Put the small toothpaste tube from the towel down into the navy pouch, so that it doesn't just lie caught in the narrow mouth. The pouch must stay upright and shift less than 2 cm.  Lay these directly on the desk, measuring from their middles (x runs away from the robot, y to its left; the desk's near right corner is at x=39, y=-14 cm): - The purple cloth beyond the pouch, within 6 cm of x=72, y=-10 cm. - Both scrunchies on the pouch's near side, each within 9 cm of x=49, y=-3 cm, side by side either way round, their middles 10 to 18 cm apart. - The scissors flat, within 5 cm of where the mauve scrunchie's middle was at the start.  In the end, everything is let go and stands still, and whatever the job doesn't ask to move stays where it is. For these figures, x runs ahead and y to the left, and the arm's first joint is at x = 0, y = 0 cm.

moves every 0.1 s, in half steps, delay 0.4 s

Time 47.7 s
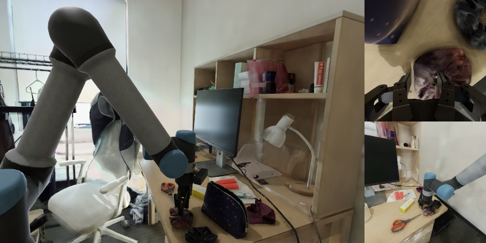C508 R501606408499600500461500408043

R504468501
R504468501
R502476501
R502488501
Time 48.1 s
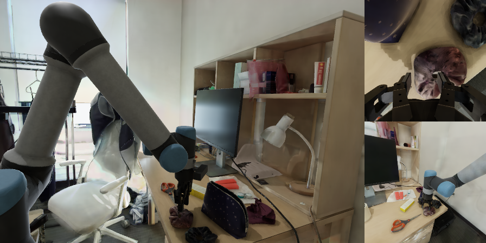C508 R500602408499600500461500408043

R502494501
R502494501
R502494500
R502496500
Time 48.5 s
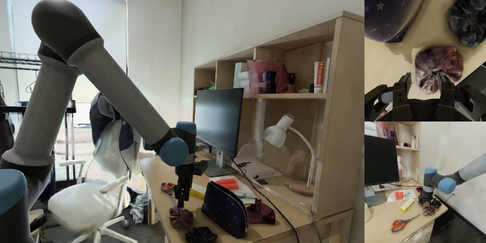C508 R501598408499600500461500408043

R502496500
hold
hold
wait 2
R499500504500502498500
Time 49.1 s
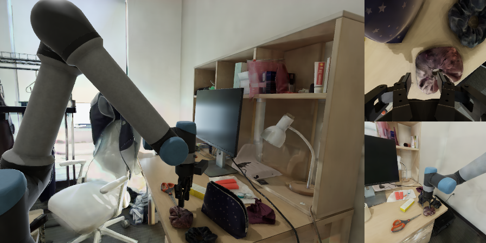C508 R501598408500600500461500408043

R496500511500506498500
R494498520500514500500
R491500531500522502500
R487500540500528502500
R483502549500534500500
R478502555498538500500
R475502561498542500500
R472502564499542502500
